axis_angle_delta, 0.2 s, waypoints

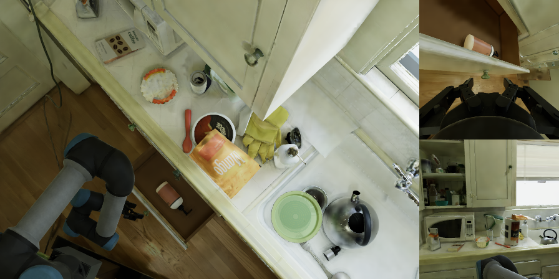R 275 -65 -423, 13 -71 -69, -30 -69 66, 77. Camera 367 -368 1535, 16 7 -98, 41 -91 0

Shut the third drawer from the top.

position: 0.0 0.2 -0.4; rotation: -0.49 -0.22 0.84 1.1; gripper: 7.7
